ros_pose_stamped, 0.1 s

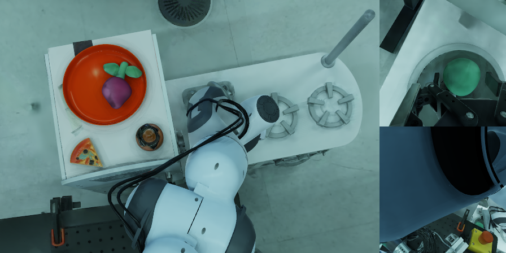R 517 -250 -381, 0 38 -92, 84 50 20, 79. Camera 303 -170 967, 18 -2 -98, -11 -99 0
pose: {position: {x: 0.5170, y: -0.2498, z: -0.3809}, orientation: {x: -0.471, y: -0.860, z: -0.171, w: 0.095}}
gripper: {position: 0.0791}

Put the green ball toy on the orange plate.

pose: {position: {x: 0.5182, y: -0.2485, z: -0.3902}, orientation: {x: -0.465, y: -0.864, z: -0.165, w: 0.098}}
